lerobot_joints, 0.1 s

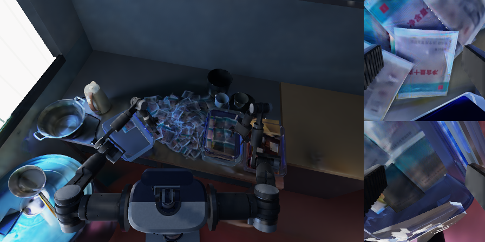R joints -52 68 94 -103 26 145 50, 452 -419 205, -7 2 -100, -73 -69 3, 74. L joints -140 -95 135 -51 -50 85 36, 600 113 68, -9 -35 -93, -94 -26 19, 73. Camera -128 -27 1410, 51 -3 -86, -1 -100 2
{"right_j1.pos": -51.8, "right_j2.pos": 67.9, "right_j3.pos": 94.2, "right_j4.pos": -102.6, "right_j5.pos": 25.6, "right_j6.pos": 145.2, "right_j7.pos": 49.7, "right_grip.pos": 99, "left_j1.pos": -140.4, "left_j2.pos": -95.4, "left_j3.pos": 134.6, "left_j4.pos": -50.6, "left_j5.pos": -49.6, "left_j6.pos": 84.8, "left_j7.pos": 35.9, "left_grip.pos": 97}

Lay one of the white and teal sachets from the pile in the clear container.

{"right_j1.pos": -51.9, "right_j2.pos": 67.7, "right_j3.pos": 94.4, "right_j4.pos": -102.6, "right_j5.pos": 25.7, "right_j6.pos": 145.2, "right_j7.pos": 49.6, "right_grip.pos": 99, "left_j1.pos": -137.4, "left_j2.pos": -94.7, "left_j3.pos": 140.0, "left_j4.pos": -59.5, "left_j5.pos": -43.6, "left_j6.pos": 86.0, "left_j7.pos": 29.2, "left_grip.pos": 100}
